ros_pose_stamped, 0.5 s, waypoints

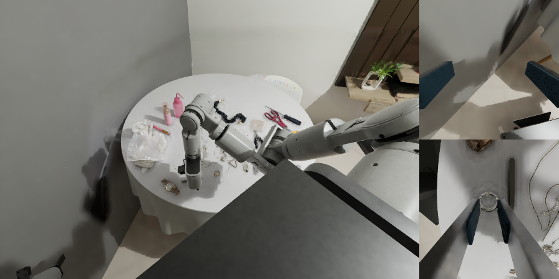R 391 -246 46, 1 0 -100, 82 -57 1, 23. L 502 304 -61, 70 -15 -69, -20 -98 1, 94. Base. Head -38 47. Camera 47 -38 719, 53 -43 -73, -63 -78 0
right_pose: {position: {x: 0.3913, y: -0.2462, z: 0.0456}, orientation: {x: 0.887, y: 0.462, z: 0.002, w: 0.003}}
right_gripper: {position: 0.0226}
left_pose: {position: {x: 0.5018, y: 0.3043, z: -0.0607}, orientation: {x: 0.916, y: -0.091, z: 0.389, w: 0.044}}
left_gripper: {position: 0.0940}
base: {forward: 0.0000, left: 0.0000, turn_left: 0.000}
head: {pan: -0.670, tilt: 0.820}

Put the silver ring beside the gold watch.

right_pose: {position: {x: 0.3745, y: -0.2218, z: 0.0151}, orientation: {x: 0.888, y: 0.460, z: 0.002, w: 0.000}}
right_gripper: {position: 0.0170}
left_pose: {position: {x: 0.5018, y: 0.3044, z: -0.0608}, orientation: {x: 0.916, y: -0.091, z: 0.389, w: 0.044}}
head: {pan: -0.670, tilt: 0.819}
